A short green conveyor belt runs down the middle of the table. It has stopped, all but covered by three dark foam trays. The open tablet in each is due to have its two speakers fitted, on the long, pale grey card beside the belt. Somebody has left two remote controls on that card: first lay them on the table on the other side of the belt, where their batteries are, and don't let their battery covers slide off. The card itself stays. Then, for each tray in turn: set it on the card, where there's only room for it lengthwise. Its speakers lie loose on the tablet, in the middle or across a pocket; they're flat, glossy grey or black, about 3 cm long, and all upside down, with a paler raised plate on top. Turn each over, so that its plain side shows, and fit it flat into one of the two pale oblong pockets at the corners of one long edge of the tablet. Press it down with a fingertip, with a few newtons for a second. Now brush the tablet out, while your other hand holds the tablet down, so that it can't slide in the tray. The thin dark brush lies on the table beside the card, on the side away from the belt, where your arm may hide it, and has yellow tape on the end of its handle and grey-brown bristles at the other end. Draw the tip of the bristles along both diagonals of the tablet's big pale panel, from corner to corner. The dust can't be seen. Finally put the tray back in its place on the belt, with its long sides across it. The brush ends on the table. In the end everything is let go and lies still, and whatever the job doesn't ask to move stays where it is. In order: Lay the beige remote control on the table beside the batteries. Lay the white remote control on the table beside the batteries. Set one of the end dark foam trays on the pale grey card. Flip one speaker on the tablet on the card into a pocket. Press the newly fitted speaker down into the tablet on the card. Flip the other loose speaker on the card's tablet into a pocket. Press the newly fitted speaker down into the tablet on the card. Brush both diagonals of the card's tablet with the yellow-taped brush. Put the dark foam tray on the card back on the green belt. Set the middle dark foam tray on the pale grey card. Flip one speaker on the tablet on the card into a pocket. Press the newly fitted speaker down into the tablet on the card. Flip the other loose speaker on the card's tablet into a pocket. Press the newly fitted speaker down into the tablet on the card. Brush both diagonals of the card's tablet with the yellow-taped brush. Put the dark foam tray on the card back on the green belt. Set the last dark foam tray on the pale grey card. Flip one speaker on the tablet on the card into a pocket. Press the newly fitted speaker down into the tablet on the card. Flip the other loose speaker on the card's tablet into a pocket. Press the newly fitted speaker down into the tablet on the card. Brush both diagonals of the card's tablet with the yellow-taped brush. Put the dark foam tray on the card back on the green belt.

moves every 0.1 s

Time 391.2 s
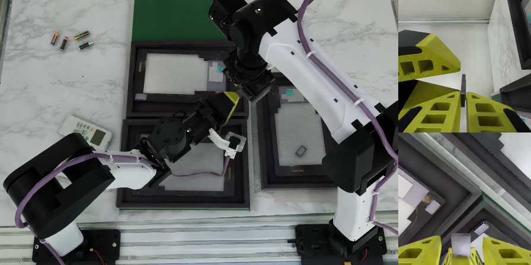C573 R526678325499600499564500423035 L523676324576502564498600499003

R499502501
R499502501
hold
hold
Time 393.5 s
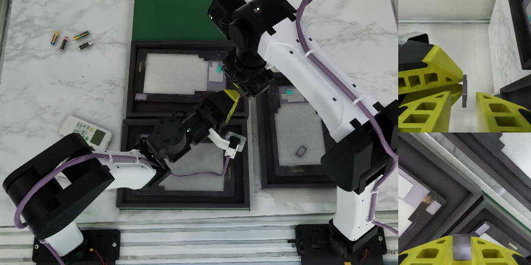C573 R526678326499600499564500423015 L523676324576502564499600499020

hold
R513501509501499500500 L494500495
R526502518501497499500 L487498490
R547508523504486496500 L481496484
R562514525507475493500 L477487482
R569519521511463490500 L477480482503500497500
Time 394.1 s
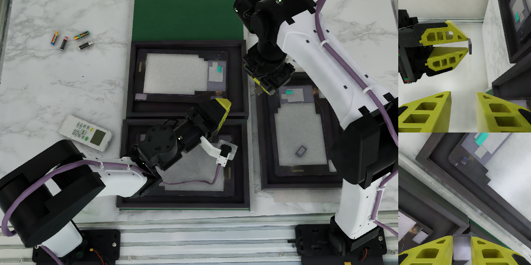C573 R541685330505600496569493428015 L517677319576505564497600497020

R568510522517456491500 L477482481502500497500
R565502526522451492500 L480486484
R564501531524450491500 L482489487
R563505534523450490500 L489493492
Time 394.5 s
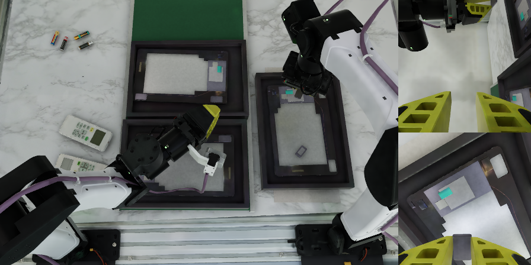C573 R564691332511599508591493459015 L512673315577502564499600499020

R561508536522451489500 L493497496
R545512533520459491500 L496499498
R528513531519467493500 L497499499
R510511528517477495500 L497499499
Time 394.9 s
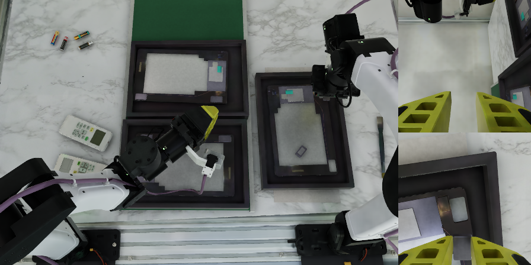C573 R580701335513597519599489489015 L511673314577501564499600499020

R501508525515484497500 L497499499
R498499523514490499500 L497499499
R498494519512493499500 L498499500
R498492515510495500500
